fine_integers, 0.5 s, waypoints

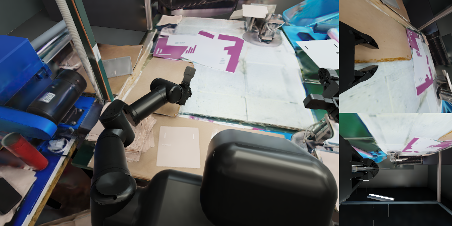R 656 -371 308, 99 13 0, 0 0 100, 2. L 702 196 37, 75 10 -66, -7 -97 -23, 59. Camera -64 100 802, 61 13 -78, 21 -98 0
65641,-37113,30775,11443,13073,13044,192,70206,19562,3690,-26982,2356,-11978,5899

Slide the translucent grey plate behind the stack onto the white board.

65642,-37117,30771,11448,13078,13046,0,70051,19874,2289,-26984,2349,-11920,6050
